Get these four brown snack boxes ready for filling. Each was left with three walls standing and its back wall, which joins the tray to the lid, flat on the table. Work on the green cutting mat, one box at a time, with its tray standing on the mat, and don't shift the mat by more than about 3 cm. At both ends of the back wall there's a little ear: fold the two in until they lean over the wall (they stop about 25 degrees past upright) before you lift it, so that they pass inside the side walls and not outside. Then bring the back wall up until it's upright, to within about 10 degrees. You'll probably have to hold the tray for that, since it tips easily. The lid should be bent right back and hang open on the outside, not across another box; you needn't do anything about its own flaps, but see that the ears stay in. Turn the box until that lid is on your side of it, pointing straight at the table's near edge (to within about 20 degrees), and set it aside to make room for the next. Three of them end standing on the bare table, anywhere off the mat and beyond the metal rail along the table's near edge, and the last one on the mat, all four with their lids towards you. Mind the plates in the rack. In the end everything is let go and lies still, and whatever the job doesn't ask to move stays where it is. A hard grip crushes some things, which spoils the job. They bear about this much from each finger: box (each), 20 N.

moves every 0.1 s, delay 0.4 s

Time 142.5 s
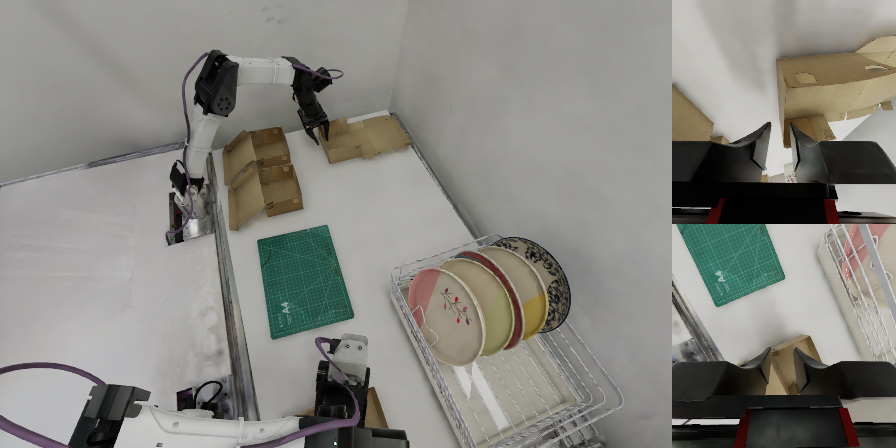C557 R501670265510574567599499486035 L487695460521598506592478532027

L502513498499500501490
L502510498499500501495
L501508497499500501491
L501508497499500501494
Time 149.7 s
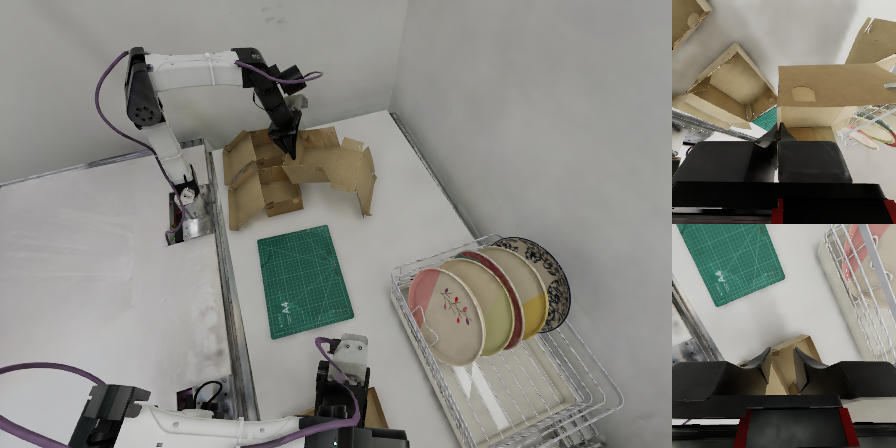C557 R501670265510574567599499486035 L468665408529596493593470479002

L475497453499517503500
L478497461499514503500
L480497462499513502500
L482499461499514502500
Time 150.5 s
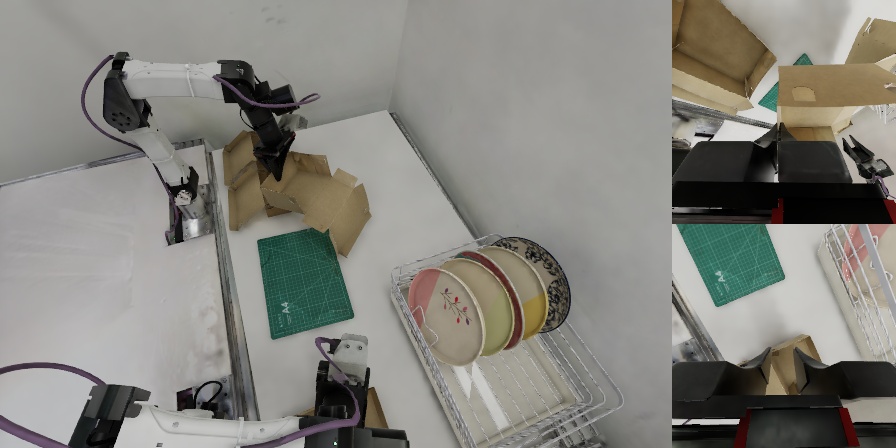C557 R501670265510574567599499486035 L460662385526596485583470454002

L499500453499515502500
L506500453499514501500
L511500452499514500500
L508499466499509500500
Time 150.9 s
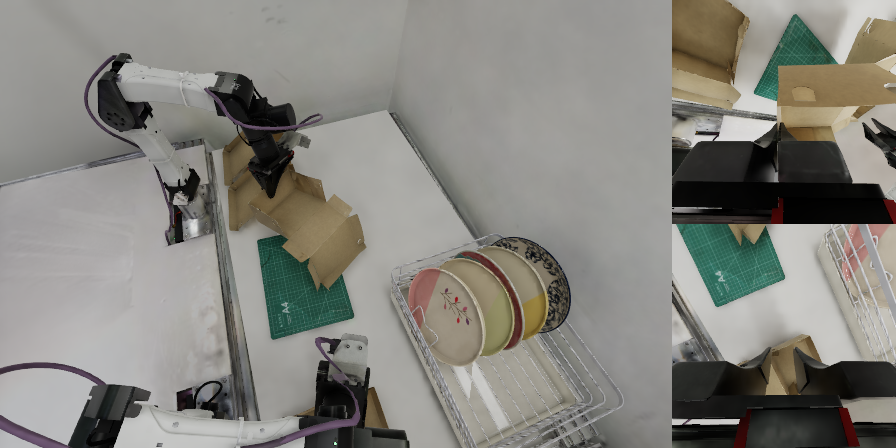C557 R501670265510574567599499486035 L457662369522595480571470437002

L511498466498509499500
L512498463498510499500
L516498456498513499500
L511499462498511499500
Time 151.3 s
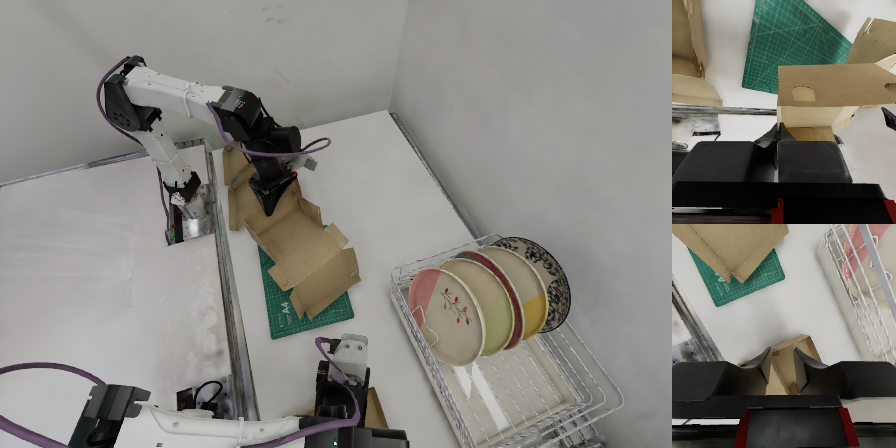C557 R501670265510574567599499486035 L459663356517596477560471425002

L510500463498512499500
L509499462498513499500
L511497463498513499500
L508500461498514500500
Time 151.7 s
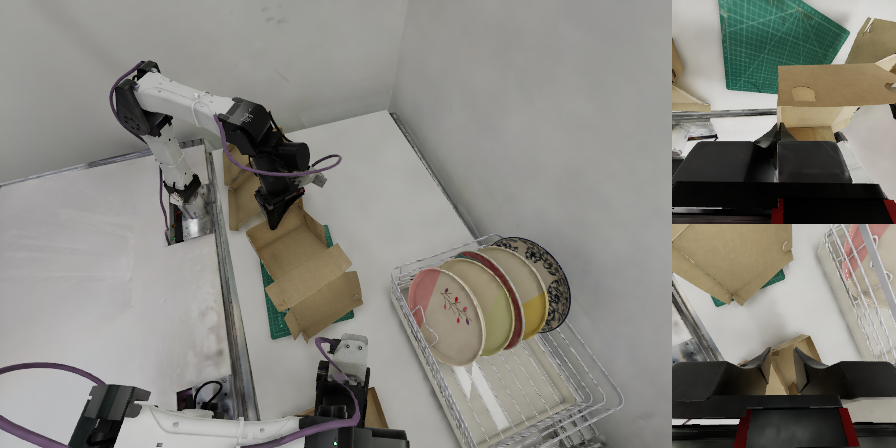C557 R501670265510574567599499486035 L463664345515595474552470420002

L503502464499514501500
L500501475499510501500
L497502486499507501500
R499502515500496500495 L494515499499504502500
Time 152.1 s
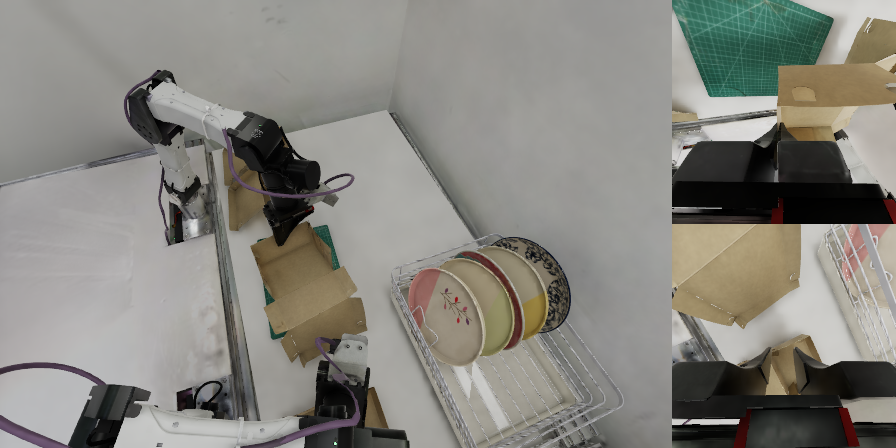C557 R501670265510574567599499486035 L468664335514595471543468415002

R499504530500493500495 L495525505499503502500
R498505532500493500495 L495528506
R499506537500493501490 L497523512
R499509536500494502495 L501516516498501497500
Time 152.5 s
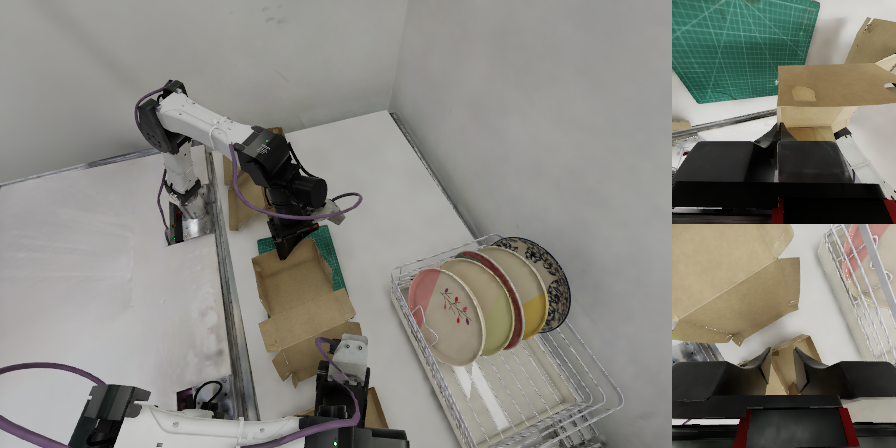C557 R501670265510574567599499487035 L469665329513594469536467413002

R499510540500494502490 L500516519498501497500
R498511544500492502490 L498512526500501497500
R500510544499493501495 L498507530500502497500
R501509544499493501491 L497506533501502497500
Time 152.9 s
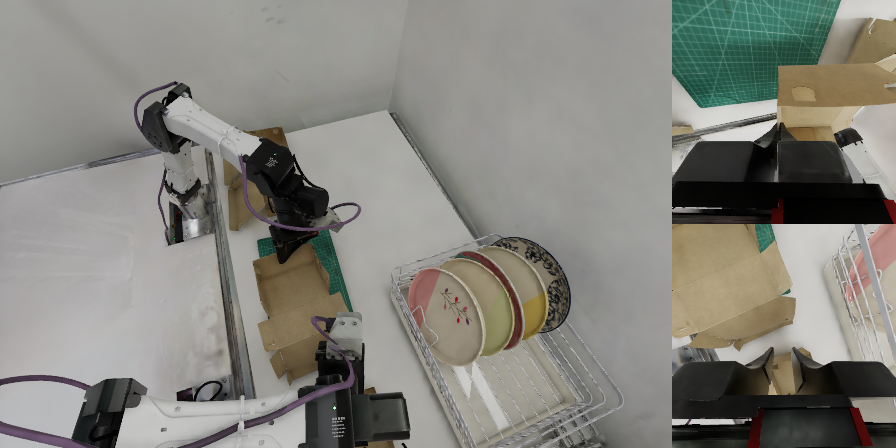C557 R501670277504573568600498497024 L467676332508595470537470412002

R503507545499493500492 L496505537503503498500
R505503546500493498495 L494504540506503500500
R507501546500493497496 L493504541507504501500
R506501547500493497500 L490508542510503503500
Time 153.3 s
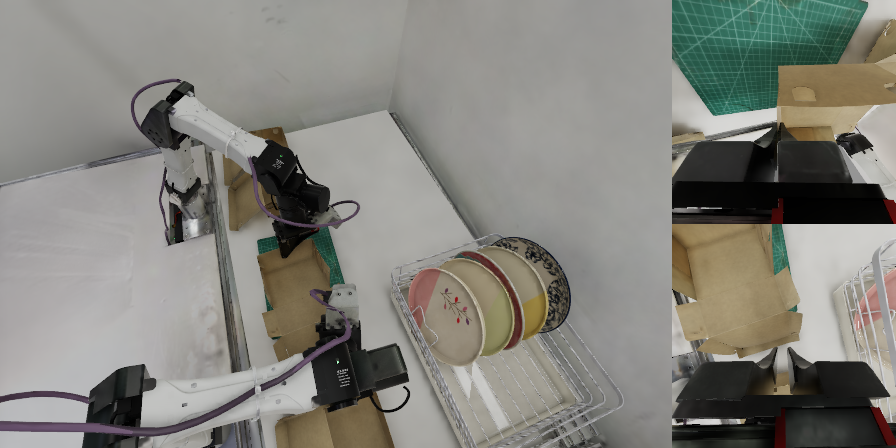C557 R499674291494573568600501508016 L467682341508596472538471412002

R506502548500493498500 L485514543512503506500
R506503547500493498500 L482516542514503507500
R505504547501493498500 L482519537514503507500
R504505547501493498500 L482521532513502506500
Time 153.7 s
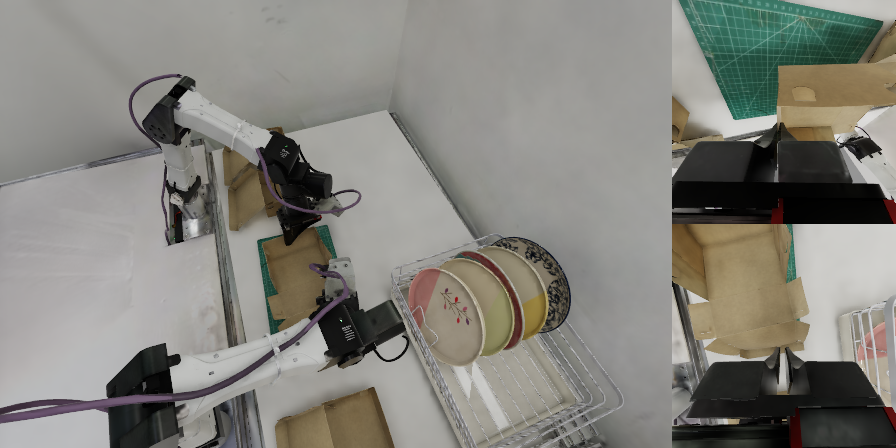C557 R498676305487574566598501519002 L468684352508597476537474411002

R504506547501493498500 L483523528512502506500
R504511542501495498500 L485522522510502506500
R503516534500497498500 L490520517508501504500
R503517525 L492518513507501504500
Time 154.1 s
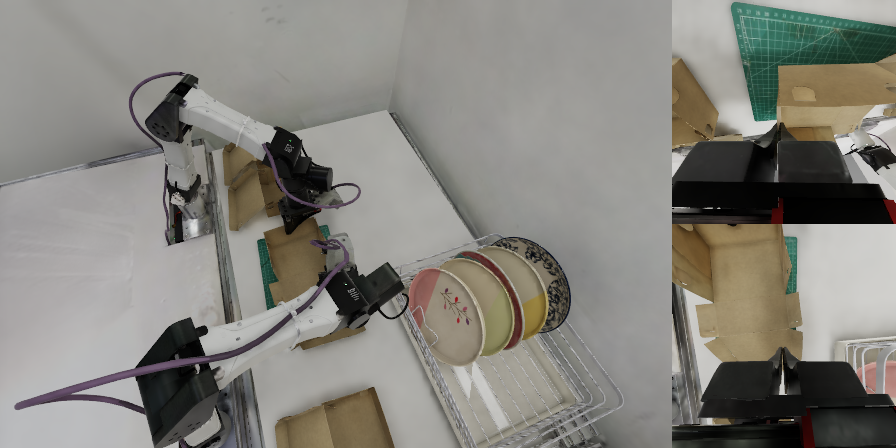C557 R499678317481574565596501527002 L467688361505599484537483409002

R504514521 L492518511506501504500
R506508517501501497500 L492515509505501504500
R506506516502501497500 L493514507504501503500
R505506514502501498500 L493513506504500503500
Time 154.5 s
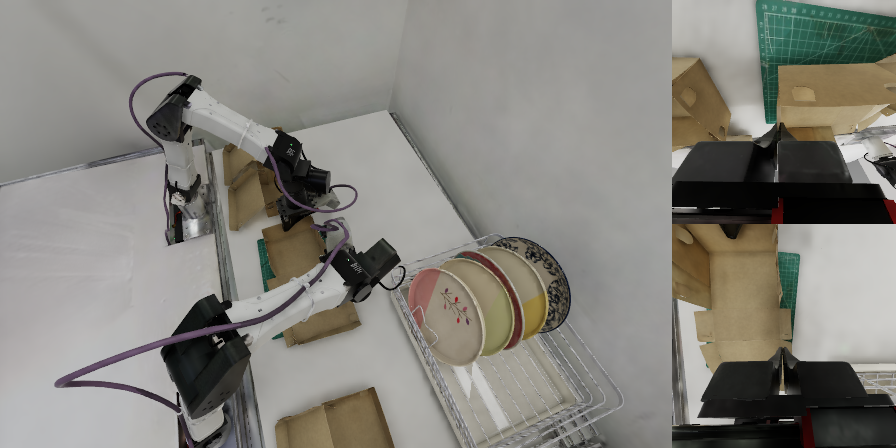C557 R498684329476574563594502534002 L464693366502600491536491407002

R504507513 L494513505504500503500
R502508512 L494513505504500503500
R501507511 L494513504504500503500
R501508511 L493512503503501503500
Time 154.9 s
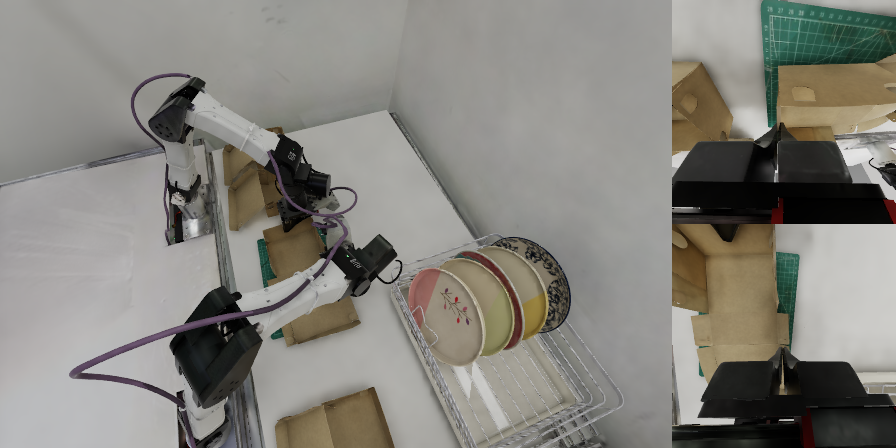C557 R498687332477574563594501533002 L464695366502600492536492407002

R500508510 L493512503503501503500
R501507507 L492510503503501503500
R500505505 L492509503503501503500
R500503504 L492508503503501503500
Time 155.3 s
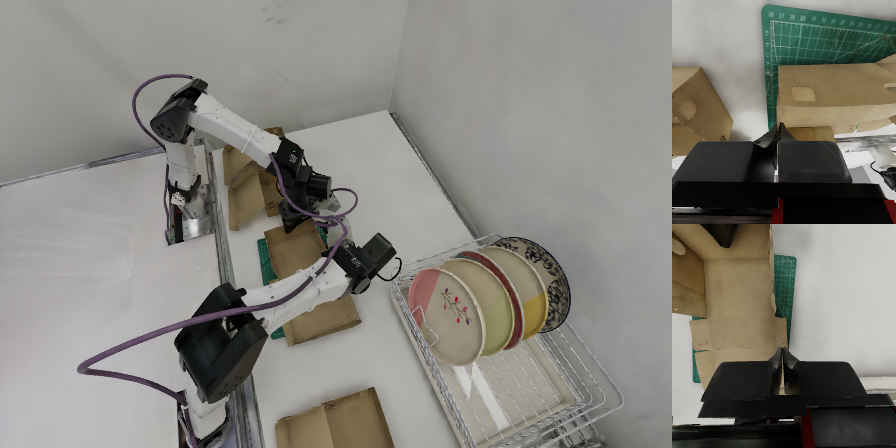C557 R499689335477573564594500533002 L465697367502600493536493407002

R500503503 L491507503503501503500
R500503503 L491507503503501504500
R500503502 L490507503503501504500
R499503502 L491506503503501504500
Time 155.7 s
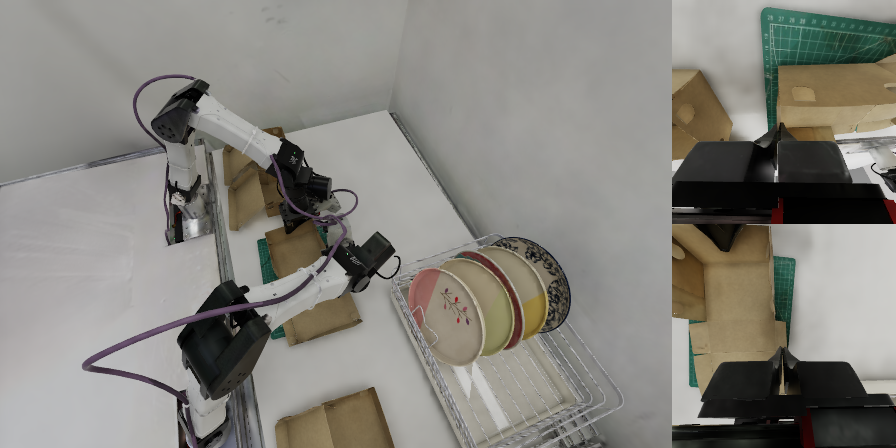C557 R499690336477573564594500533002 L465698367503600493536493407002

R499503501 L492504502502501503500
R499503500 L493503502502500503500
R499502499 L493503502502500503500
R499502498 L494503503502500503500
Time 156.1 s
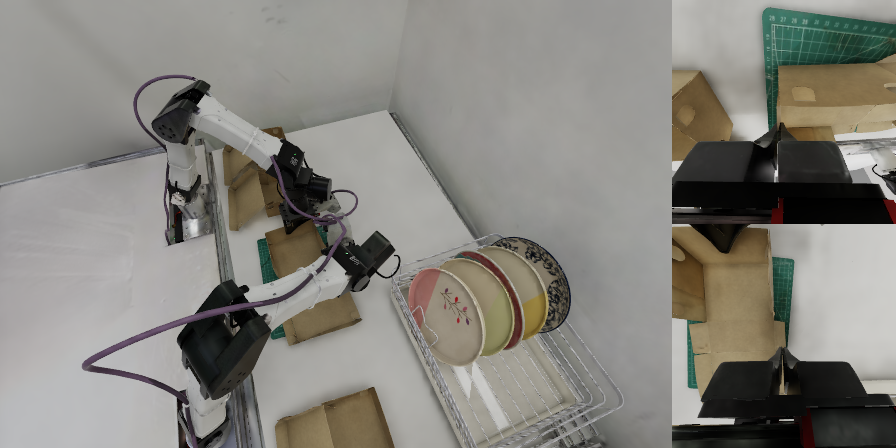C557 R499690336478573565594499533002 L465698367502600494536494407002

R499502498 L494503503502500502500
R499502498 L495503502
R499502499 L496502502
R499501499 L496502502
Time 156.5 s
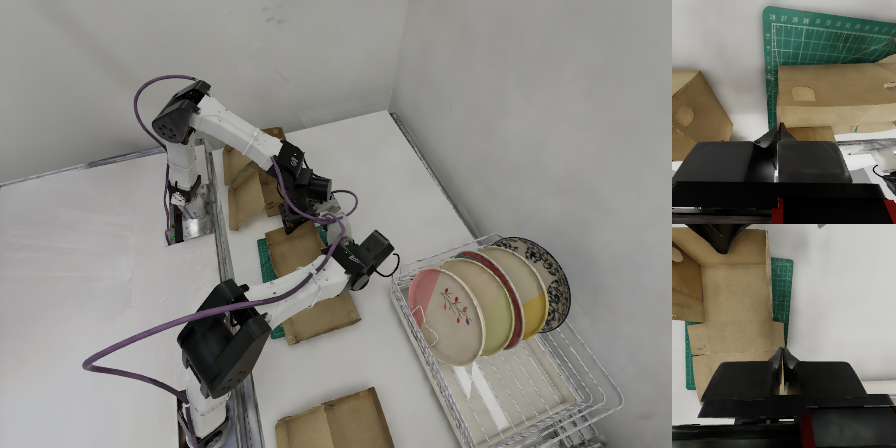C557 R499690337478573564594499533002 L464699367502600494536494407002

L496502502
L496502502
L496502502
L496502502
L496502502
L496502502
L496502502
L496502502
R510503510500499499500 L496502502
R520505521 L496502502
R521503522501498499500 L496502502
R516510522501498498500 L496502502
R505518516501498498500 L496502502
R500519515502498498500 L496502502
R499520515503498497500 L496502502
R494504503503499496500 L496502502
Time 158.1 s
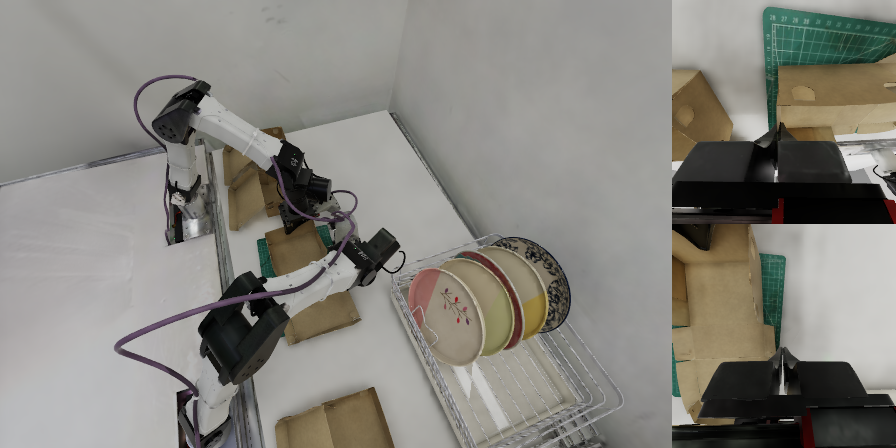C557 R503696341477574563594502533002 L464699367502600494536494407002

R489488492504500496500 L496502502
R484482488504500496500 L496502502
R477478485503500496505 L497502502
R474483486501500498505 L497502502
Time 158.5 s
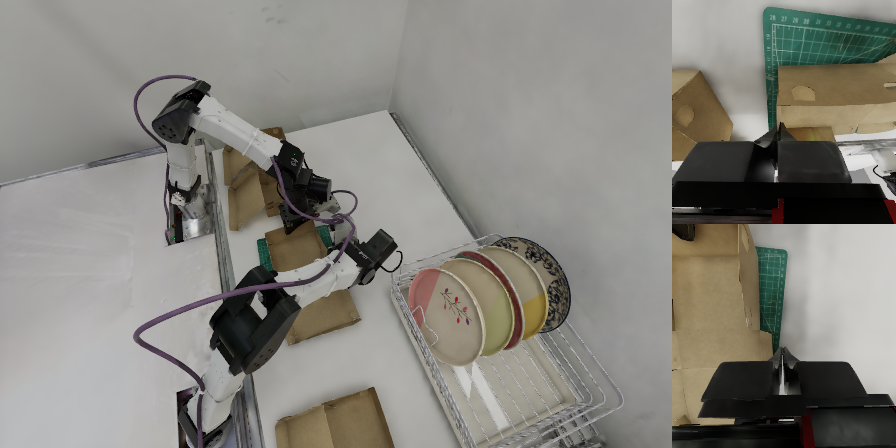C557 R501703343475574562594502535002 L464699367502600494536494407002

R475488491501500498505 L497502502
R493471500503501497505 L497502503
R500455502503501499505 L498502502
R487455497502501501505 L498502502
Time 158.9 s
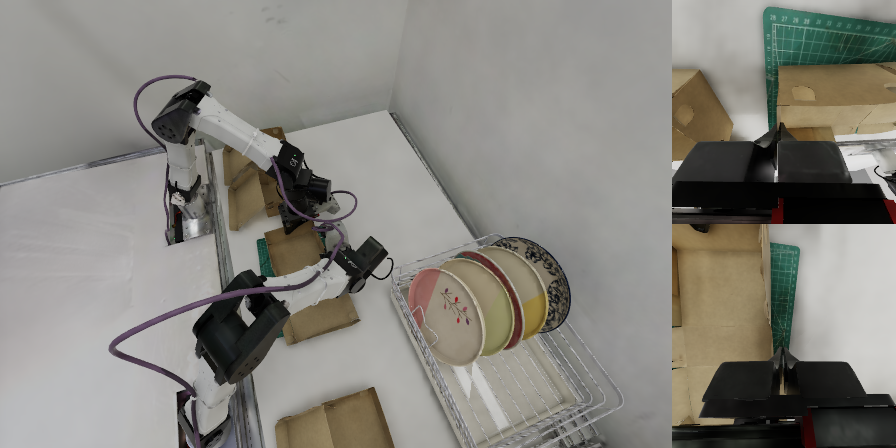C557 R495703338476574563594501535001 L464699367502600495535495407002

R474456494502500500505 L498502501
R466462492503499499500 L498502501
R458473490 L498502501
R458483488 L498502502
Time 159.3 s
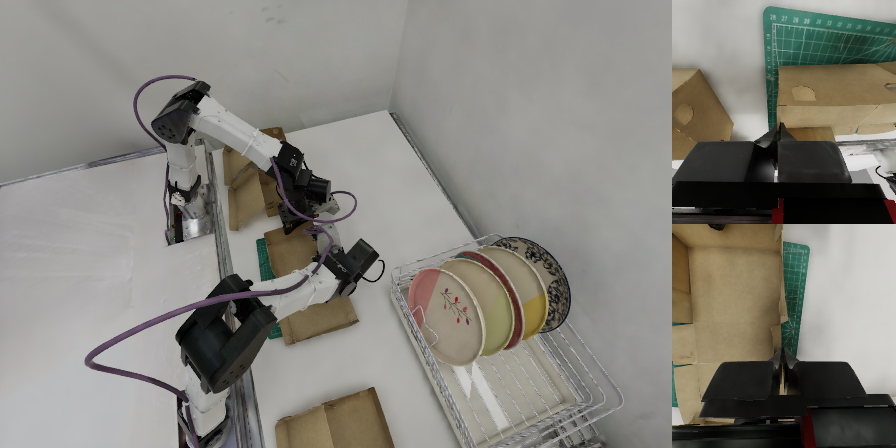C557 R493699337478575563594499534001 L464699367501600495535495406002

R458490487 L498502502
R474488494503502498500 L498502501
R477485498505502496500 L498502501
R476484499506503496500 L498502501
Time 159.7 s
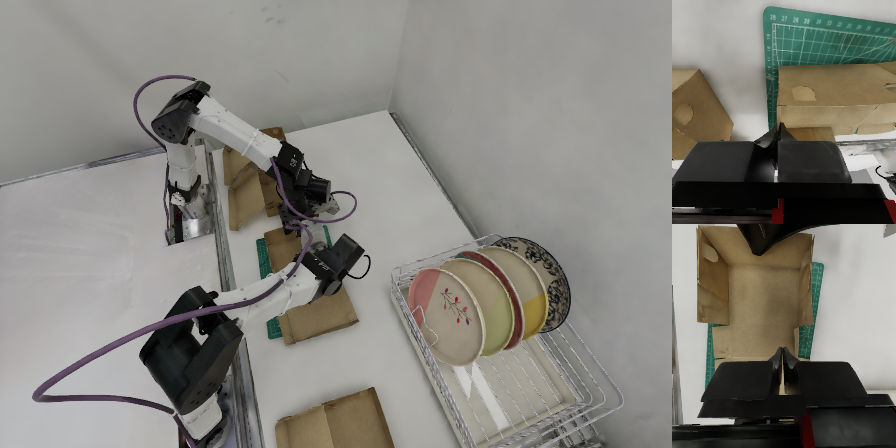C557 R480693333475574562593501536002 L464699367501600495535495406002

R466488493505502496500 L498502502
R474485497506502496500 L498502501
R477484500506502496500 L498502501
R476486499506503496500 L498502501
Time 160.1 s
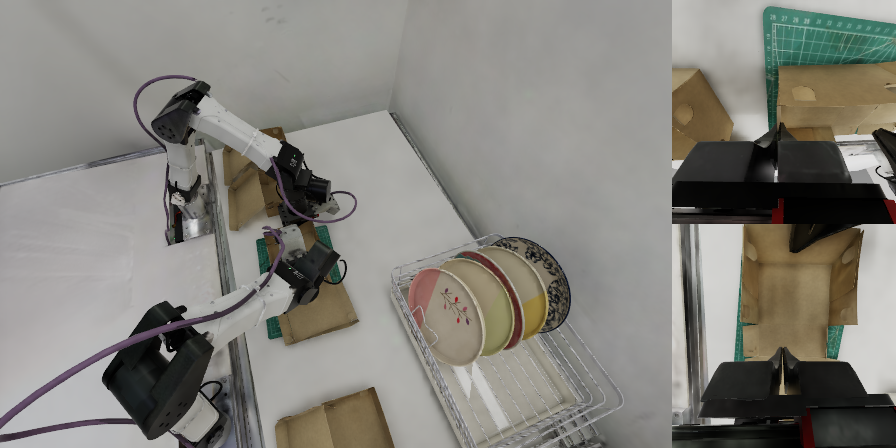C557 R469694328474575561593503536002 L464699367501600495535495406002

R467490495505502497500 L498502501
R474489497505502497500 L498502501
R487501505505503497500 L498502501
R497517511504504498500 L498502502
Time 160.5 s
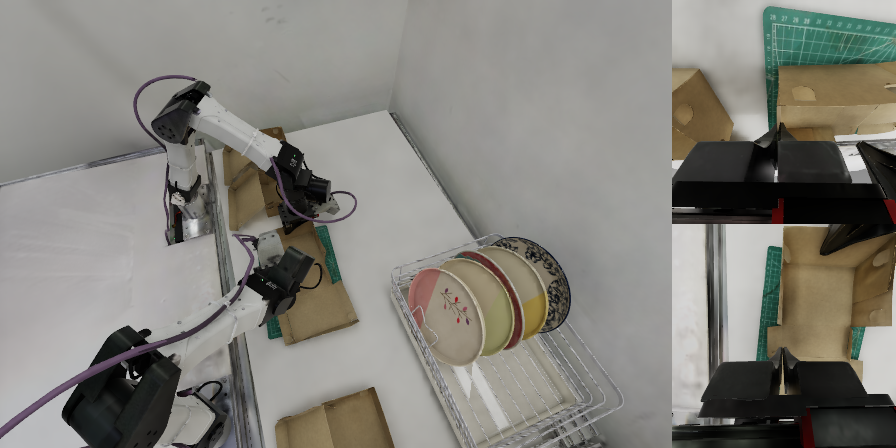C557 R458693325475575561593502536002 L464699367501600495535495406002

R500521511503503498500 L498502502
R503523513503502498500 L498502501
R508516518506502497500 L498502501
R522499518507502496500 L498502501
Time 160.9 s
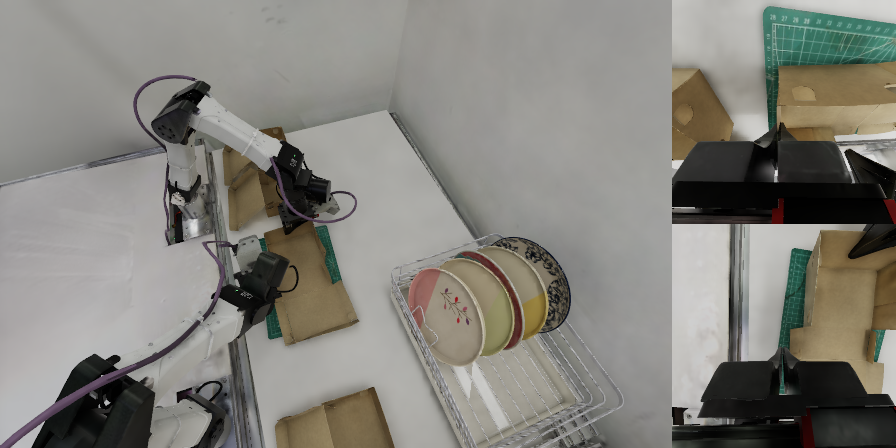C557 R450694322474575561593501537002 L464699367501600495535495406002

R533486515507502496500 L498502502
R541479515507501496500 L498502502
R544479517506500496500 L498502501
R540484519506498495500 L498502501
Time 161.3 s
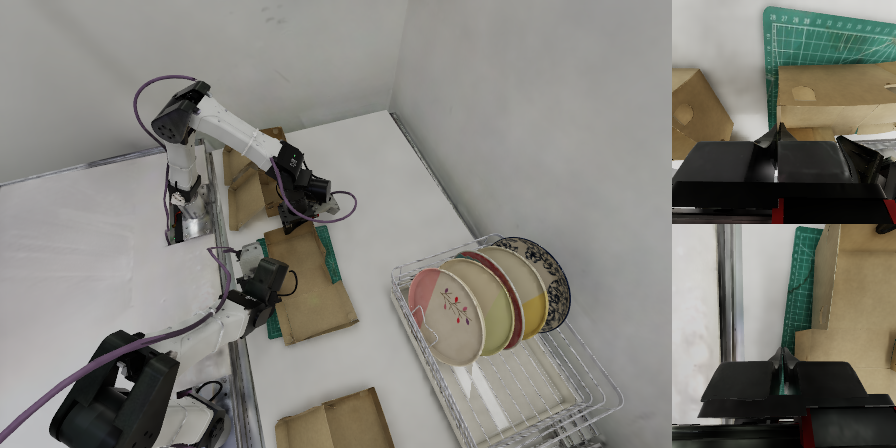C557 R449704322474576560593504536002 L464699367501600495535495406002

R544488521506499492500 L498502501
R538480518507499488500 L499502500
R533469516509500485500 L499502500
R533460511509501482500 L498502499
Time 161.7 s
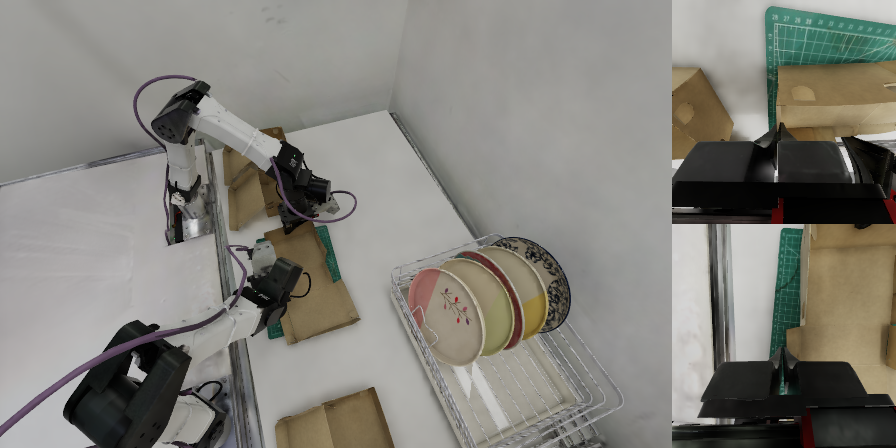C557 R454702323470574560593510534002 L464699367501600496536496407002

R533452505509502483500 L499502499
R529459489504502486540 L498502499
R521471473499501490540 L498502499
R514484466495500493540 L498502499
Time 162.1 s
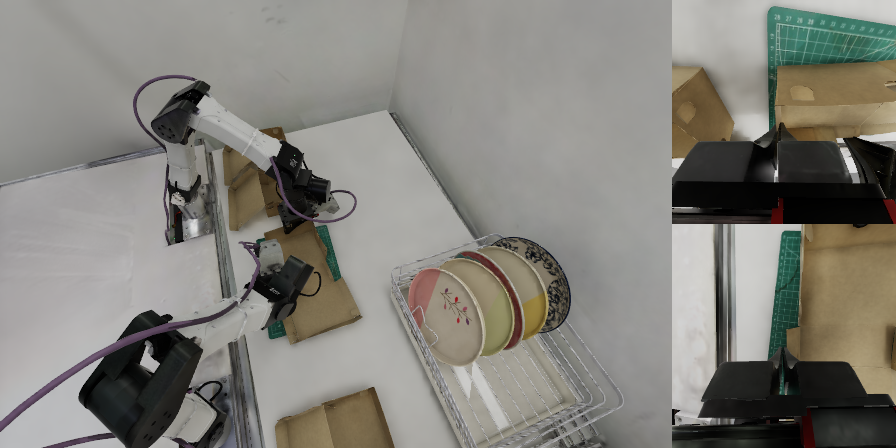C557 R457700324469574560593510536001 L464699368501600496536496407002

R512498466494499495516 L499502500
R510507469494498496512 L499502500
R509512473494498496500 L498502499
R507512476495498496500 L498501499
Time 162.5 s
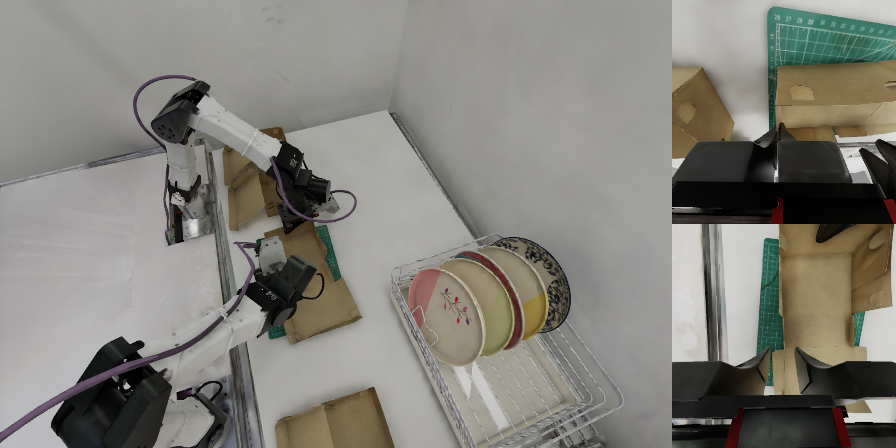C557 R463692319478575562594501533043 L464699368502600496536496407002

R506507484497498497500 L498502499
R505507491498498497500 L499502500
R505507496499498497500 L499502499
R504509498499498498500 L499502499
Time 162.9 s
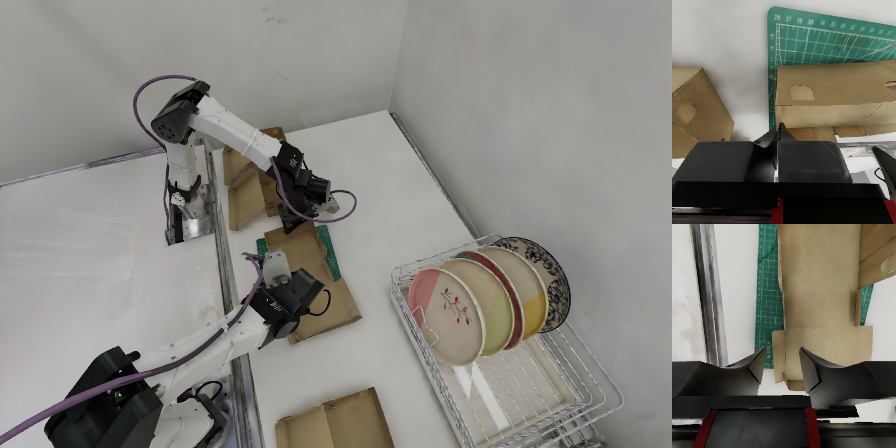C557 R466695311479580557594501533055 L464699368502600496536496407002

R505510499500498498500 L499502499
R507509501501499497500 L499502499
R508508502502499496500 L498502499
R508507503502499496500 L498502499
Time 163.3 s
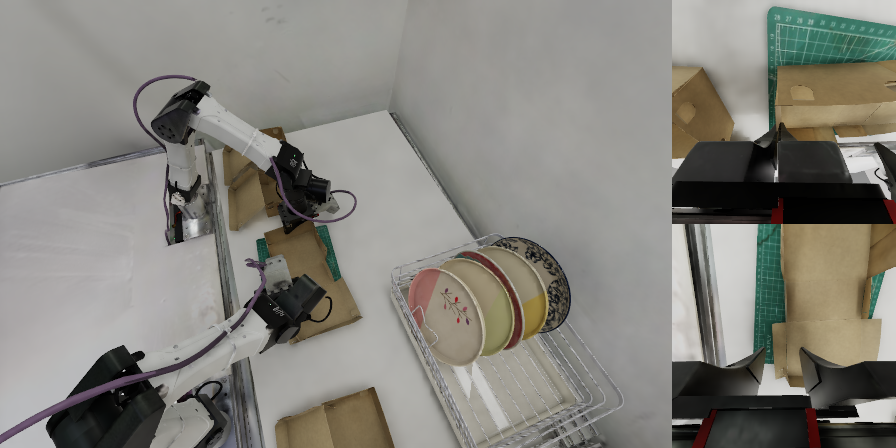C557 R466698308479581555594502534055 L464699368502600496536496407002

R508504503502499496500 L498502500
R508501503502499496500 L499502500
R507499502502499497500 L499502499
R507498502502500497500 L498502499
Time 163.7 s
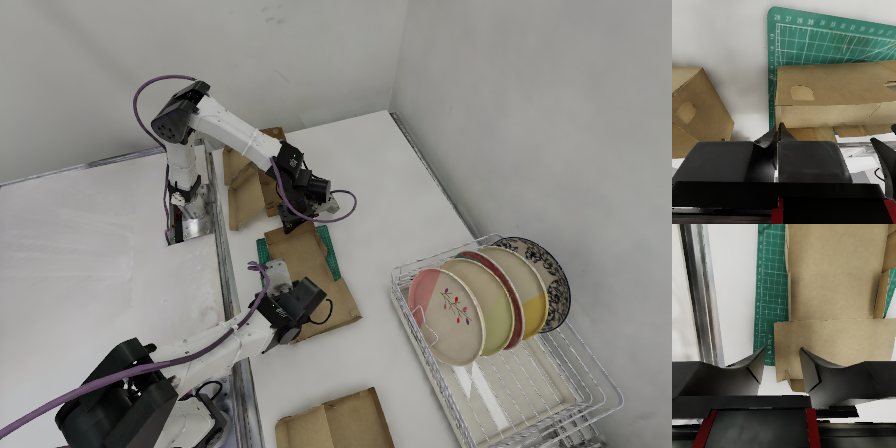C557 R466701308478581554594503535055 L464699368502600496536496407002

R506499502501500497500 L498502499
R506499502501500497500 L498502499
R505499501 L499502499
R504499501 L499502500
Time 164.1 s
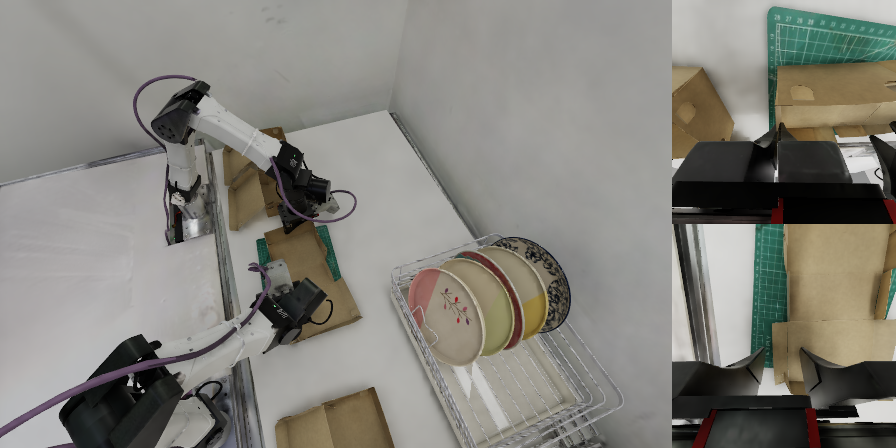C557 R466702308478581554594502535055 L464699368502600496536496407002

R503499500 L499502500
L498501499
L498502499
L498502499
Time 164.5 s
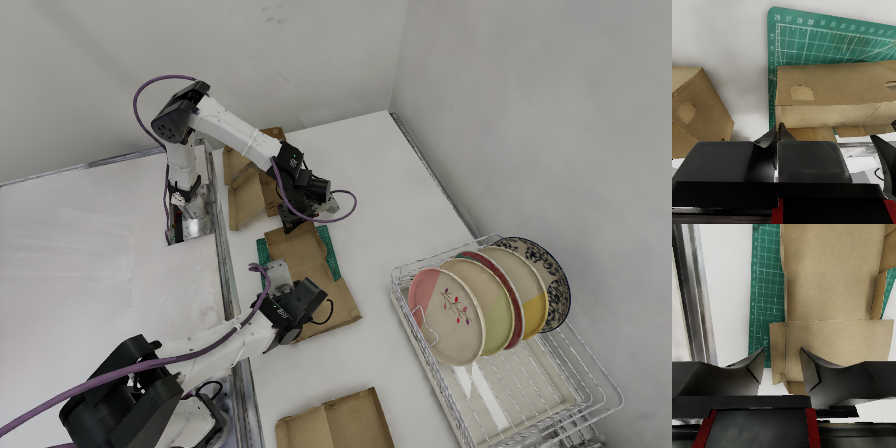C557 R467702308480582554594500535055 L464699368502600496536496407002

L499502500
R501499501500497500460 L498502499
R503499502500493500460 L498502499
R503499502500491500460 L498502499
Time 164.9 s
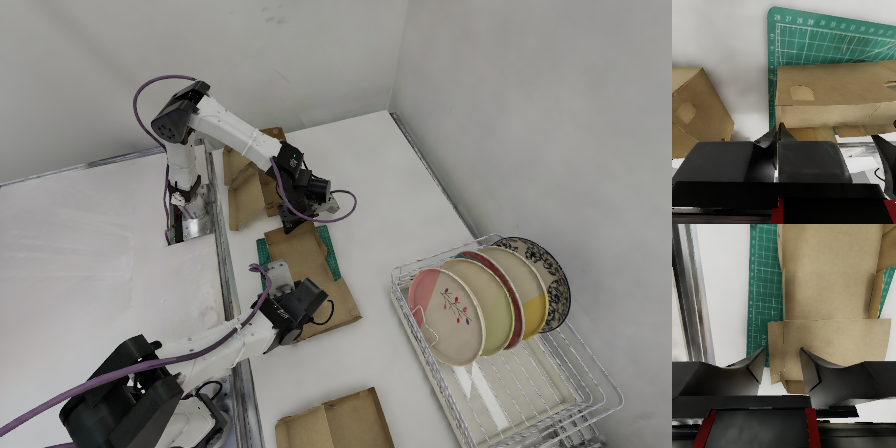C557 R468702308480582554594499535055 L464699368502600496536496407002

R511497506502489496487 L499502499
R512497506502490495490 L499502499
R512499506502490494493 L499501499
R512500506502492494494 L498501499
